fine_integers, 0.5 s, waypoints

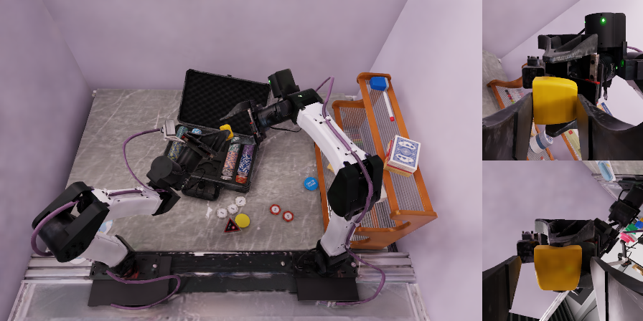R 318 -6 290, 2 84 -55, -73 -36 -57, 67. L 306 16 295, 79 -52 33, -51 -26 82, 39. Camera -187 -1 951, 52 -4 -85, -1 -100 4
31783,-605,28966,-19980,8853,4583,6666,30551,1620,29529,13106,3085,12925,3898

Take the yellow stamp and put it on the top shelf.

31819,-610,28847,-19968,8810,4663,2808,30553,1648,29435,13134,3055,12893,2766
